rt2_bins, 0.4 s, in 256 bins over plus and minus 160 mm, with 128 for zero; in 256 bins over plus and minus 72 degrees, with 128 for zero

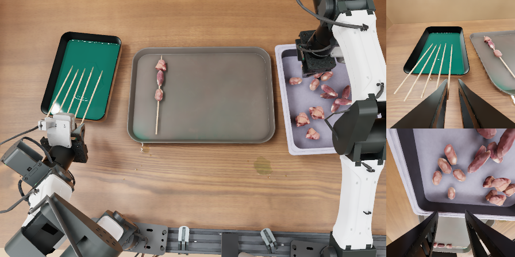R 472 -161 98, -1 7 -100, -97 -24 -1, 48. L 251 410 82, 85 0 -53, 0 -100 0, 19. Camera 32 53 880, 29 7 -95, 11 -99 -4

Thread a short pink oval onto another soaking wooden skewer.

0 127 127 103 128 129 128 150 129 131 120 127 129 124 201
